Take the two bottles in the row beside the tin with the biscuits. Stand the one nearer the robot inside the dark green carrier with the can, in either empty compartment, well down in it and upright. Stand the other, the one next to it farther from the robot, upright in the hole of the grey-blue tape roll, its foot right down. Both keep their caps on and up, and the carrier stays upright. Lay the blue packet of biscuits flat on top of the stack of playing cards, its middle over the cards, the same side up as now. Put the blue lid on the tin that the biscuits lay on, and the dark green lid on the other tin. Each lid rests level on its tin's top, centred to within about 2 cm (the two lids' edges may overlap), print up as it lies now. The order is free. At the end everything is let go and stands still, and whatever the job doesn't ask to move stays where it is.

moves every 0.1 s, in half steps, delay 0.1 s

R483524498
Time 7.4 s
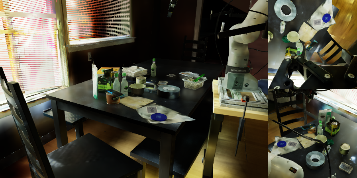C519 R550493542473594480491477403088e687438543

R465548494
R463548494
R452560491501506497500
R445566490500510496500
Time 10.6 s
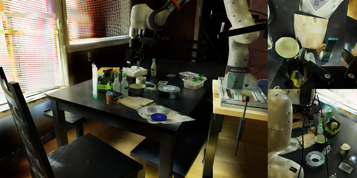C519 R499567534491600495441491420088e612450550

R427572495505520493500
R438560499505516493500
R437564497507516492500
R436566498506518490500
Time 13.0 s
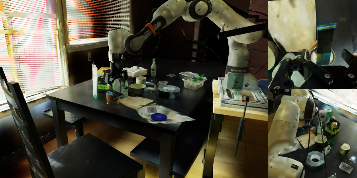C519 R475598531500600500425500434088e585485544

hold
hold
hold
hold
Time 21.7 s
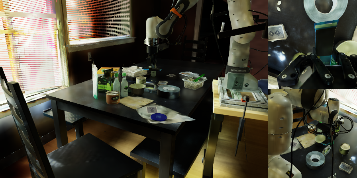C519 R534581591503600500454502411043e622444562

R523506574498488505490
R513504559498490505490
R516512560498490505490
R516518561498490505490
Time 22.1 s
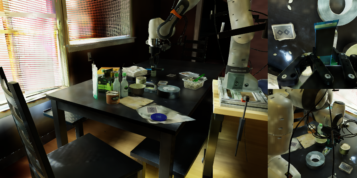C519 R539583601502600500458501409043e623444565

R523528569498488505490
R515522558497490504490
R517528559499490503490
R517532559500490504490
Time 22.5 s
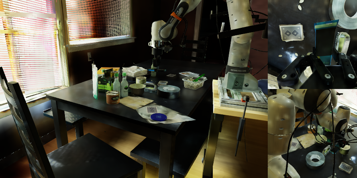C519 R545587609502600500463501407043e623445568

R523538565500488504490
R516530552498492505490
R517534554498490505490
R521536557498490505490
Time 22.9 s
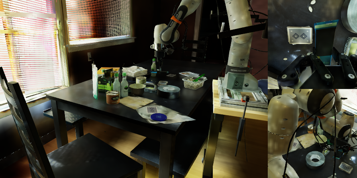C519 R551593617503600500466501406043e622447572

R524540559500488504490
R517532550500490504490
R512530548500492504490
R506524542500494504490
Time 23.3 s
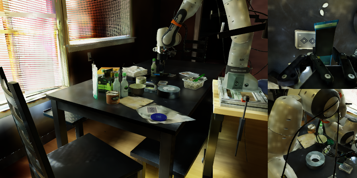C519 R557599624503600499471500404043e621450576

R503520539500496504490
R501518536500496504490
R497514533501496506490
R493512531501496506490
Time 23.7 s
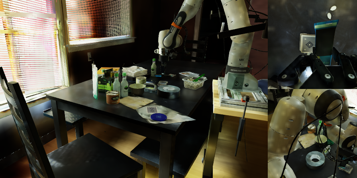C519 R560603627503600499472500404043e620451579

R491508530500496504490
R492508527
R490506528
R488506529501498506490
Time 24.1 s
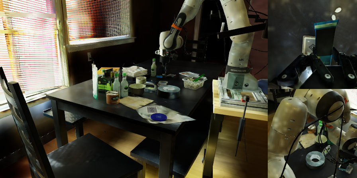C519 R562605629503600499473500404043e620452581

R484504526501498506490
R483502523
R480498517
R479496516
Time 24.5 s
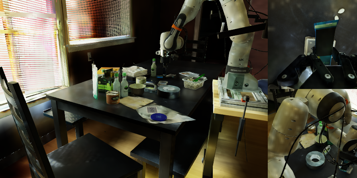C519 R564606631502600499474500404043e620453582

R477496517
R481496515
R485498510
R491502505
